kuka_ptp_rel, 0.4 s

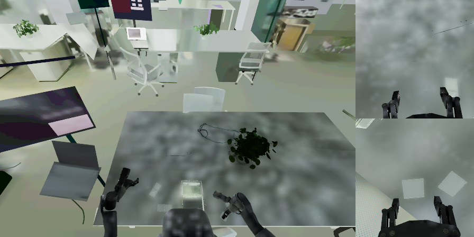R joints -6 51 -18 -109 -22 65 66, 294 -315 66, 7 5 -100, 75 -67 2, 63. L joints 8 26 -20 -116 -9 56 -34, 470 331 240, 78 -22 -58, -27 -96 -1, 72. Camera -62 54 1358, 70 -3 -71, -2 -100 2

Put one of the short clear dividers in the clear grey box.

R: PTP_REL {A1 4.57, A2 1.81, A3 -7.45, A4 2.12, A5 3.16, A6 1.16, A7 -2.74}
R: GRIP(62.7)
